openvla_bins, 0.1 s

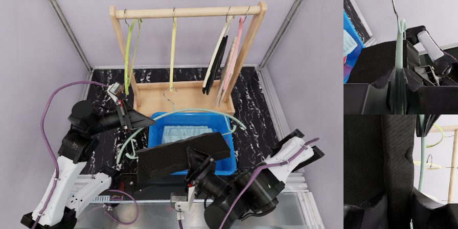R 52 122 567, -71 -42 56, -9 -74 -66, 26. L -69 20 608, 94 -28 19, 15 -17 -97, 12. Camera 957, -1 -50 -87

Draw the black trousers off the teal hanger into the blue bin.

127 126 127 129 128 127 0 125 130 134 137 125 130 0
